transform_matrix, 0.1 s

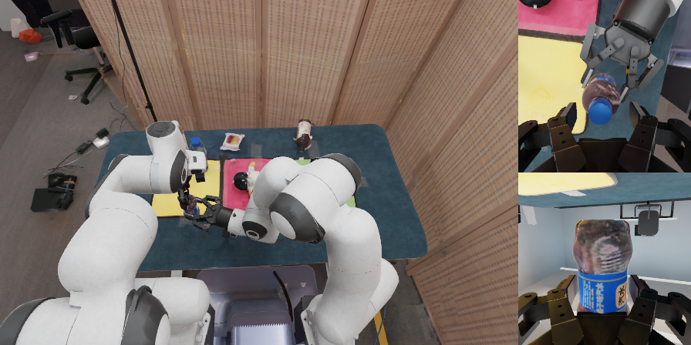R 352 232 150, 32 95 1, -95 32 1, 57. L 353 234 253, 0 0 -100, -99 -15 0, 59. Camera -133 17 1120, 55 -3 -83, -2 -100 2
right matrix: -0.008 -0.947 0.322 0.352 0.009 0.322 0.947 0.232 -1.000 0.010 0.006 0.150; gripper: 0.057
left matrix: 0.149 -0.989 -0.001 0.353 -0.989 -0.149 -0.004 0.234 0.004 0.002 -1.000 0.253; gripper: 0.059

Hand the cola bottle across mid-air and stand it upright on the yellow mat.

right matrix: -0.008 -0.946 0.324 0.352 0.009 0.324 0.946 0.232 -1.000 0.010 0.006 0.150; gripper: 0.017
left matrix: 0.140 -0.990 0.005 0.358 -0.990 -0.140 0.000 0.242 0.000 -0.005 -1.000 0.236; gripper: 0.060
